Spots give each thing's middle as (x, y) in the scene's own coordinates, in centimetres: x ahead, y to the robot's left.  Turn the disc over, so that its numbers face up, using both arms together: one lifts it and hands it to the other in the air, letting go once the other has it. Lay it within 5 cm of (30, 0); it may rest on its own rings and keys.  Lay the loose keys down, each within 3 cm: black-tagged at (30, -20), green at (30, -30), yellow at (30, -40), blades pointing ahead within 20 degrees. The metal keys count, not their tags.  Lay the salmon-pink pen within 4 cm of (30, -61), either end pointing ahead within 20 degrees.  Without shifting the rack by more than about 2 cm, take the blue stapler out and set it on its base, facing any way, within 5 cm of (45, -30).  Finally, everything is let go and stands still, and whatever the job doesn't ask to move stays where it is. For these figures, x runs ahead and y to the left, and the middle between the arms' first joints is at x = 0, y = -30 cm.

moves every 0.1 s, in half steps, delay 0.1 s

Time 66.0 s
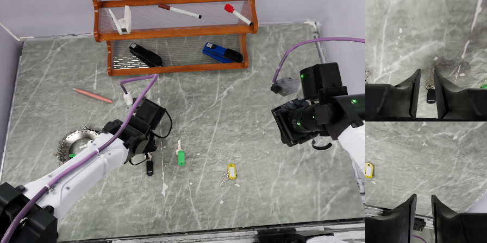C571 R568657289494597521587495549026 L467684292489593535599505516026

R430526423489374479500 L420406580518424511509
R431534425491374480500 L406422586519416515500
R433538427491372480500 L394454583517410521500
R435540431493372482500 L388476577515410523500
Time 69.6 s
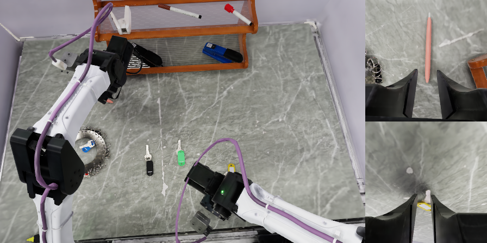C571 R531687258502600497417503555024 L430673332433571522533502595036

R494520510504508506500
R498518506502506504500
R500518504502506502500
R500518502
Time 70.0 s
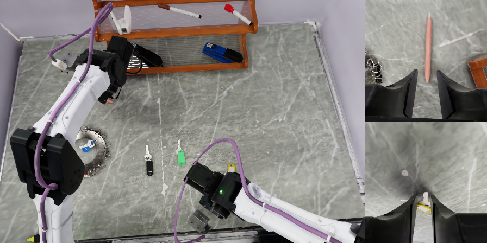C571 R530688259502600499417502556024 L430673332433571522533502595036

R500518502
R500516502
R502516500
R502516500
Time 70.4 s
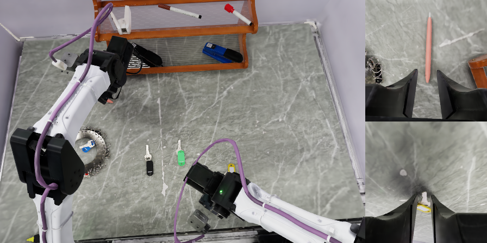C571 R530688259501600500417501556024 L430674332433571522533502594036

R502516500
R502516498498504502476
R502516498498504502476
R506514494496502500486
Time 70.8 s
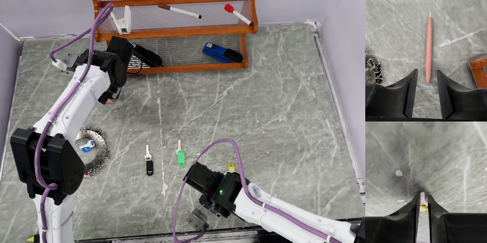C571 R529688260500600502418499557011 L430674332433571522533502594036

R506510490494502500494
R508510490494502498494
R508508490494502498494
R506502490
R506494490
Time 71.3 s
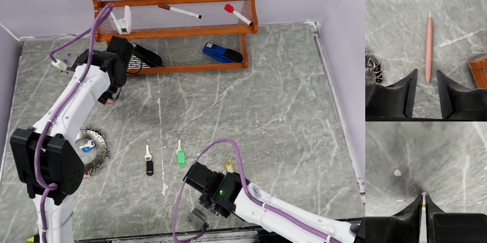C571 R529688260500600502418499557007 L430673332433571522533502594036

R506474490
R508454490494502498494
R508426490
R498400498
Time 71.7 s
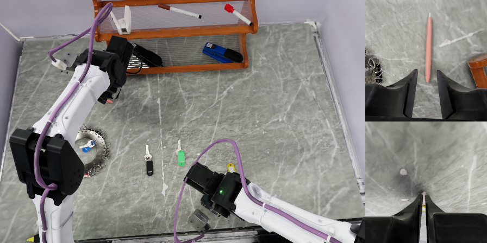C571 R531687259503600500418502557007 L430673332433571522533502595036

R490392502500502508494
R496398498500502506494
R504424492
R506442490
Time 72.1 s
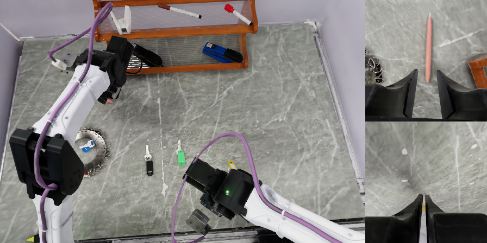C571 R529675260501600502418500557007 L430673332433571522533502595036

R504458494
R500466496
R496470500
R492472500500502506494
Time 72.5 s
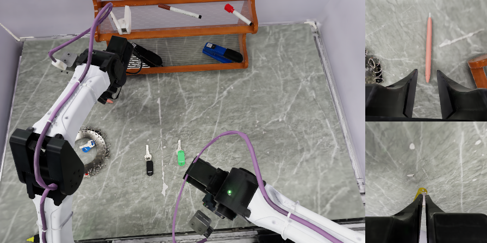C571 R531672259503600500418503557007 L430673332433571522533502595036

R490472502500502508494
R490472502500502508494
R490476502502502508494
R496484500
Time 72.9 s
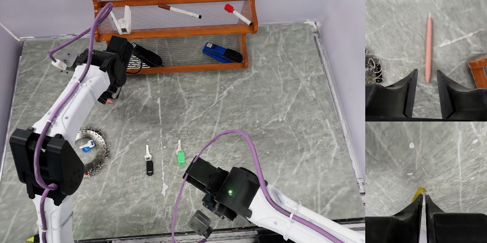C571 R530670259502600500418502557007 L430673332433571522533502595036

R500494498
hold
hold
hold
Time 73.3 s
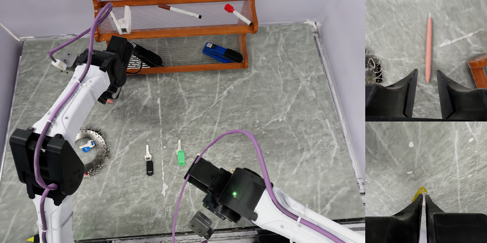C571 R530668259500600500418500557007 L430673332433571522533502595036

hold
hold
hold
hold
